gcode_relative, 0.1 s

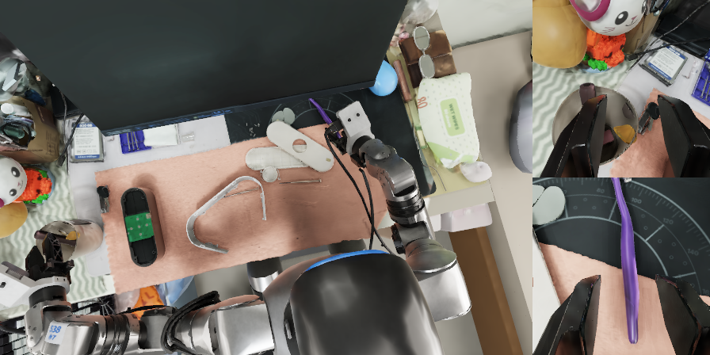R 303 -131 37, 66 23 -72, 32 -95 -1, 36. L 178 480 180, 80 33 -51, 47 -87 17, 35. Camera 162 64 743, 8 -2 -100, -22 -98 0

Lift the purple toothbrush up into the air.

T1 G91 G1 X1.5 Y-1.2 Z-10.1 A-0.1 B-0.1 C0.6 S36.0
T2 G91 G1 X0.0 Y0.0 Z0.0 A0.0 B0.0 C0.0 S35.8
